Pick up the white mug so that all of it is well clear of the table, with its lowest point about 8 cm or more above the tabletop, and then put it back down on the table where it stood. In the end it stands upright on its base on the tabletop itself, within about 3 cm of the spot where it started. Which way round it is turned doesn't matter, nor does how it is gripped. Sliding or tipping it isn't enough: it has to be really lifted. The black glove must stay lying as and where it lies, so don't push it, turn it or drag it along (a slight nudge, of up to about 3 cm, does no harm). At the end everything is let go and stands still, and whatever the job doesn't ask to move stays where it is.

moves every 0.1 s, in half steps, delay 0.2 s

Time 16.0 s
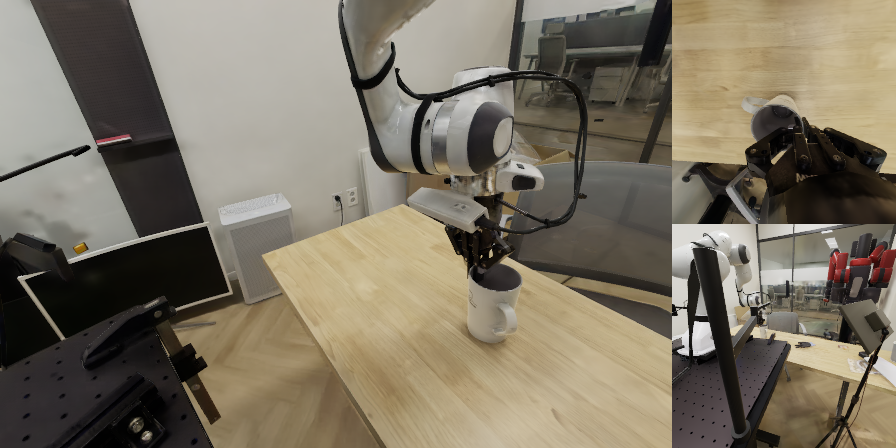C528 R553602373504600494453507588006e491457316

hold
hold
hold
hold
hold
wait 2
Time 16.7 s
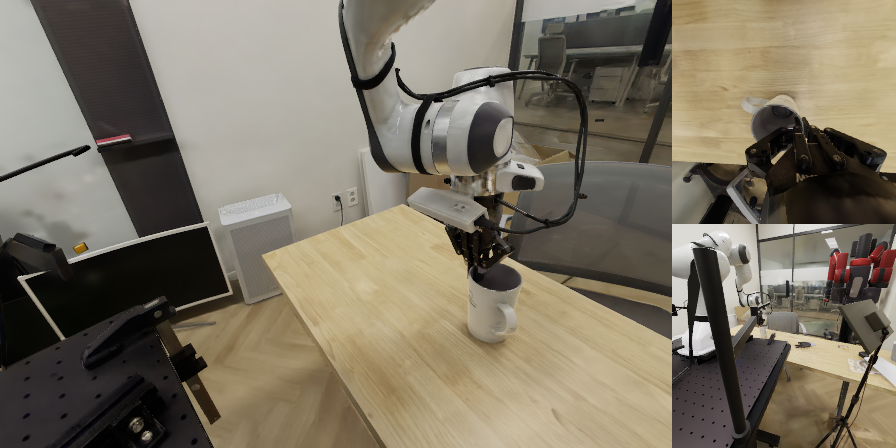C528 R553602373504600494454507589006e491457316

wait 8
R499502498500500503537
R499502498500500503537
R497502500500500503534
R496500505501498502525
R496496508500498500517
R497494507500498500509
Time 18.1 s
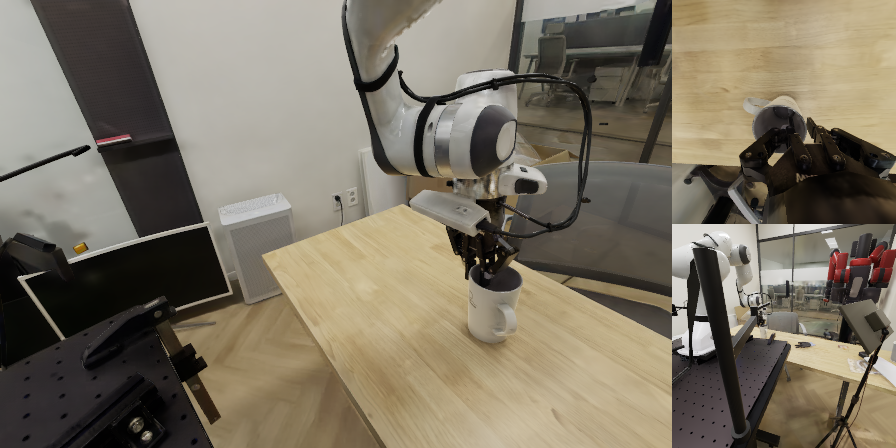C528 R553603372503600493455507589026e492458316

R498494504
R499496498
R498496497
R498498497
R498498497
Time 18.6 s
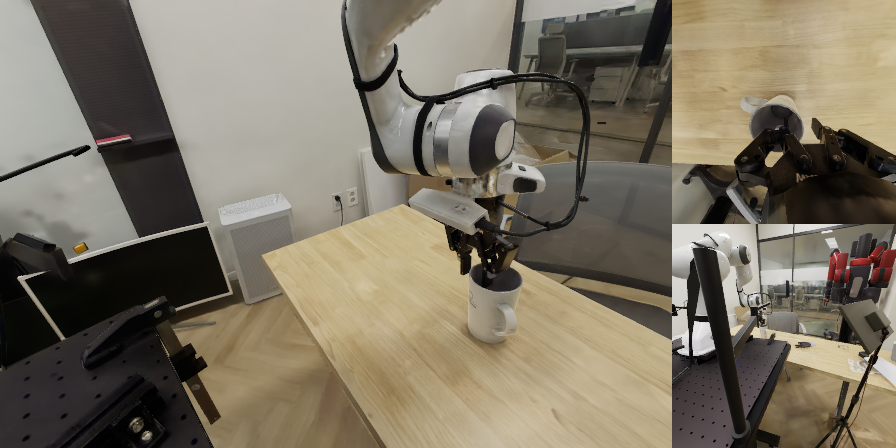C528 R553603374503600494455507589043e492458316

R498498497
R498498497
R497472500
R498446501
R497406502
R494374502
R489358495498500501521
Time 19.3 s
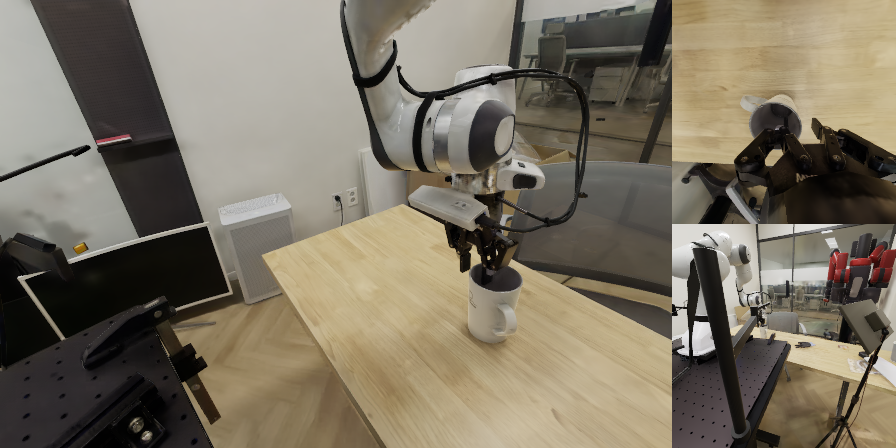C528 R553600375503600494454507589043e491456315

R486356490498500501521
R484382484498500501539
R483408483498500501530
R483446480497500500522
R486474480499500498514
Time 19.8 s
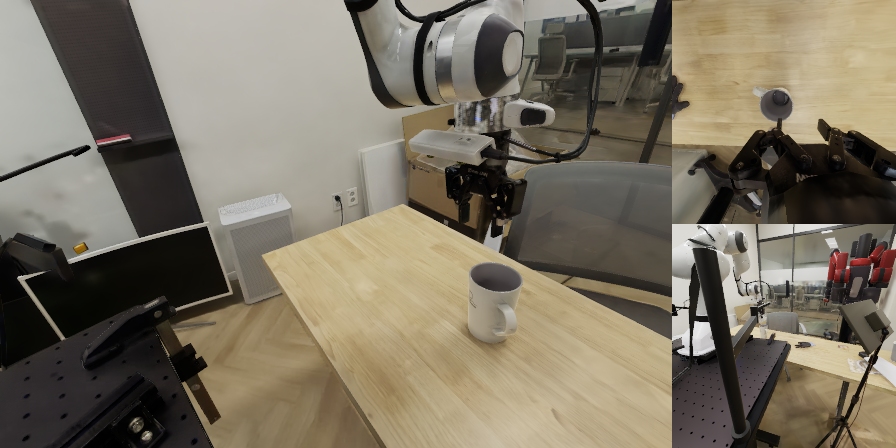C528 R554577378503600494454506588067e487443312

R490492482499500498506
R496498483
R498496487
R501494487
R500494493
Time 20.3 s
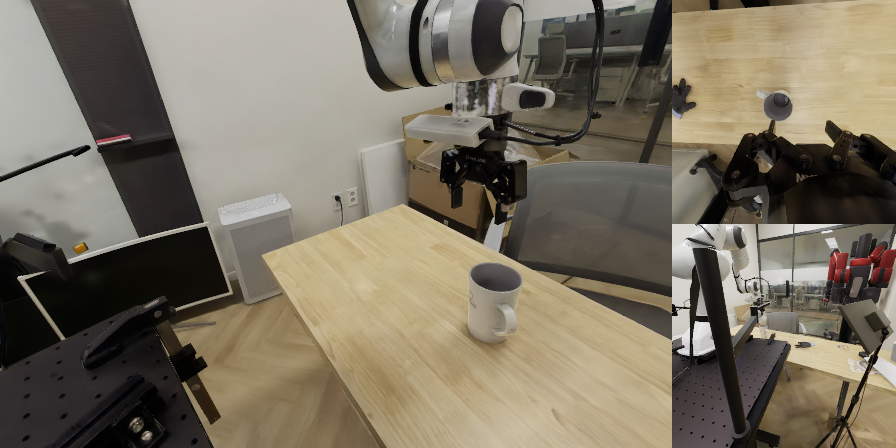C528 R552573376502600493454507588084e485438310

R500494497
R500496500
hold
hold
hold
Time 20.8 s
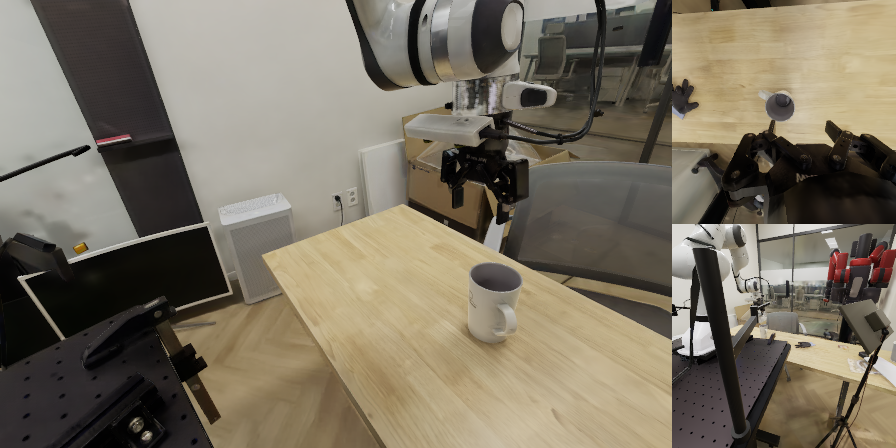C528 R552572375503600493454507588084e485437310

hold
hold
hold
hold
hold
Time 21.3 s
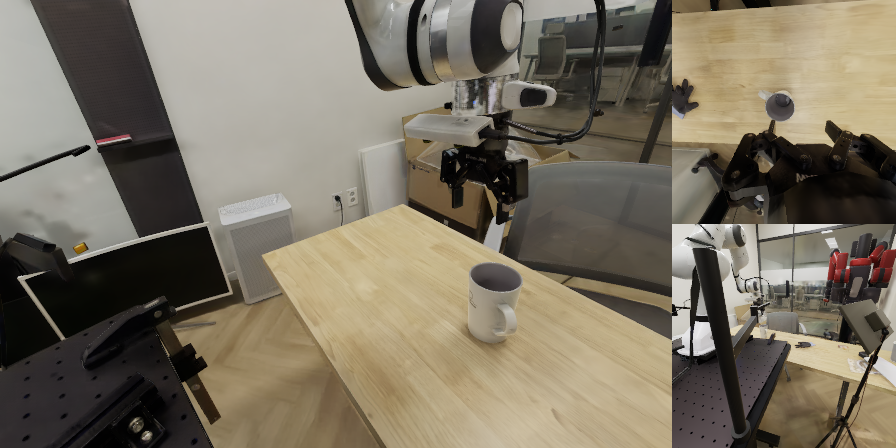C528 R552572375503600494454507588084e485437310

hold
hold
hold
hold
hold
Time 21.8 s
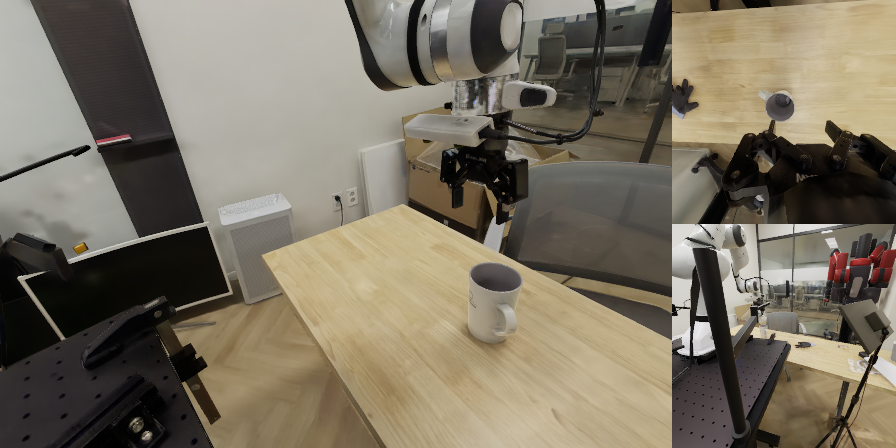C528 R552572375503600494454507588084e485437310

hold
hold
hold
hold
hold
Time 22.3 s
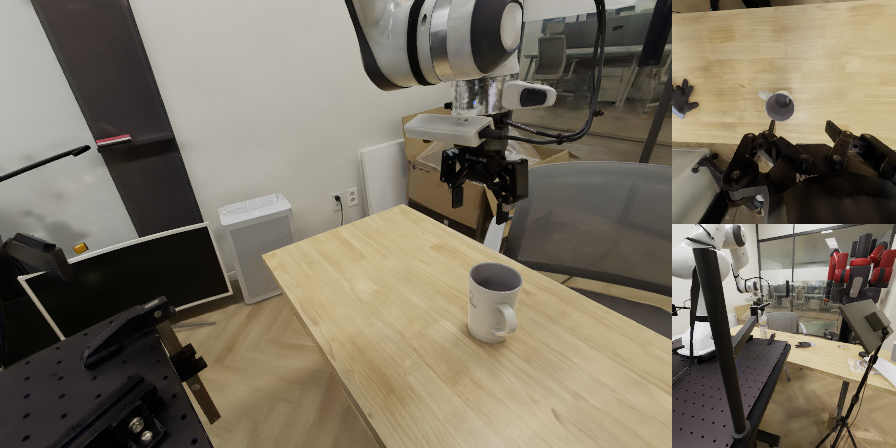C528 R552572375503600494454507588084e485437310

done
